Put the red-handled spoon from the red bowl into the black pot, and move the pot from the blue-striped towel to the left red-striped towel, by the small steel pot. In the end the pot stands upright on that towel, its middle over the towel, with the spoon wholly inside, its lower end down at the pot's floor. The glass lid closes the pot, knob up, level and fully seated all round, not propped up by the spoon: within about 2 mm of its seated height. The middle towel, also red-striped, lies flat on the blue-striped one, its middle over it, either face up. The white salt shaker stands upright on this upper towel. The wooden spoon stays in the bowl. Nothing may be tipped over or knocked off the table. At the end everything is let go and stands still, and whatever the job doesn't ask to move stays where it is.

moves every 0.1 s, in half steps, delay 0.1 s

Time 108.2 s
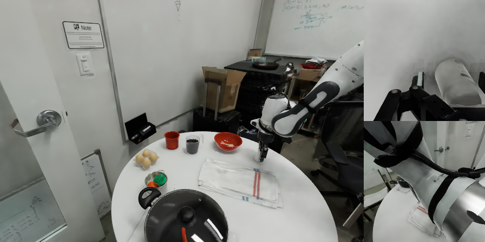C527 R606654435500600500469500405074e654509366

R501496496498500500460
R501496496498500500460
R501496496498500500460
R501496496498500500460
R501498494498500500461
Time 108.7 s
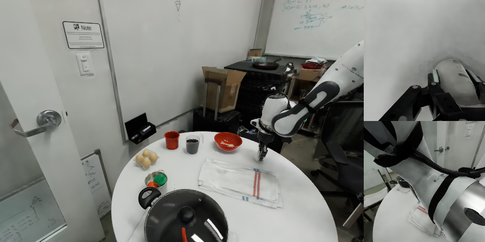C527 R606654435500600500469500405039e654508366

R501498494498500500461
R501498496500500500461
hold
hold
hold
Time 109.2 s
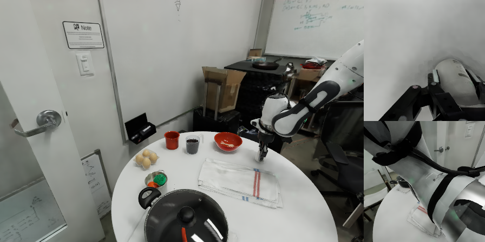C527 R606653434500600500470500405039e654508366

hold
R498470498
R495442495
R476434475
R459436456
